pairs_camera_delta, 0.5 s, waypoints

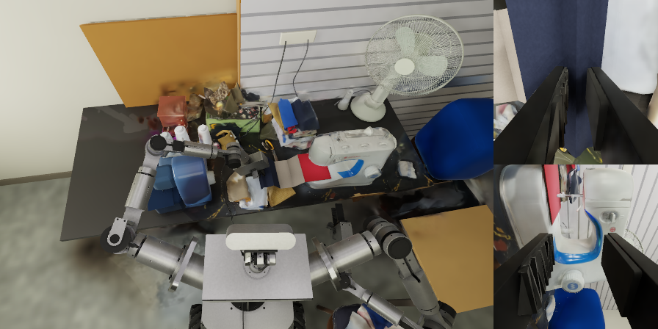R 392 193 1136, 3 -88 48, 2 -48 -88, 40. L 68 44 1264, 41 38 83, -90 31 31, 15. Camera 1233, 2 -48 -88

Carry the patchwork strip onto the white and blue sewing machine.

R: position x=+0 y=+0 z=+0 rotation rx=-0.1 ry=+0.0 rz=-0.3 grip=+1 | L: position x=-3 y=+10 z=+19 rotation rx=-0.6 ry=-4.4 rz=+2.8 grip=-15
